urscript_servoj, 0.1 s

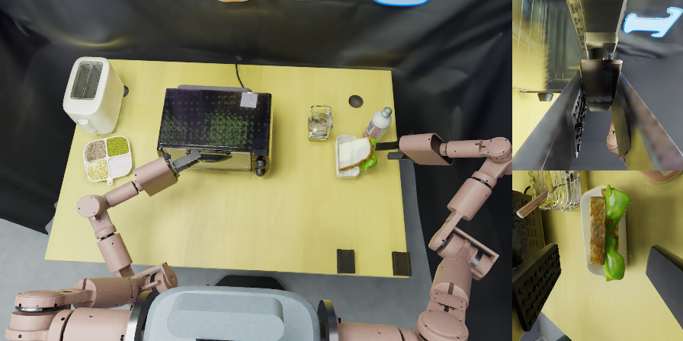R joints -52 60 114 -62 53 113 -8, 565 -432 149, 25 64 -72, -8 -73 -68, 67. L joints -98 -111 68 -110 -65 87 -17, 494 168 197, 53 -85 -1, 0 -1 100, 17. Camera 59 -40 1277, 35 2 -94, 5 -100 0
servoj([-0.9156, 1.0469, 1.9958, -1.0831, 0.9256, 1.9672, -0.1407]) # right
rq_move(46) # right
servoj([-1.7098, -1.9432, 1.1825, -1.9193, -1.1287, 1.5199, -0.3053]) # left
rq_move(203) # left

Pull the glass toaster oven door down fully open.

rq_move(47) # right
servoj([-1.6711, -1.9098, 1.2306, -1.9227, -1.1698, 1.4722, -0.2951]) # left
rq_move(222) # left
